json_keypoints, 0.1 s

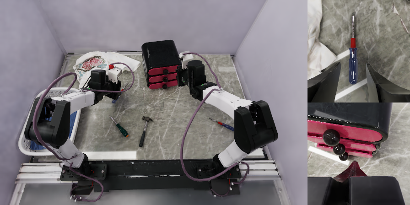R 439 -138 161, 83 32 -45, 36 -93 1, 0. L 409 192 74, 67 -36 -65, -47 -88 0, 46. Camera -123 9 860, 50 -2 -86, -2 -100 2
{"right": {"points": [339.6, -176.6, 215.0, 435.8, -128.7, 160.8, 443.1, -147.3, 160.9]}, "left": {"points": [328.8, 235.1, 152.0, 393.5, 162.6, 74.3, 424.8, 220.8, 74.1]}}

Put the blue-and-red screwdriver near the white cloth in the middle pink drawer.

{"right": {"points": [317.4, -154.1, 203.5, 413.8, -99.9, 153.6, 426.0, -133.2, 153.6]}, "left": {"points": [328.8, 235.1, 152.0, 393.5, 162.5, 74.3, 424.8, 220.8, 74.1]}}
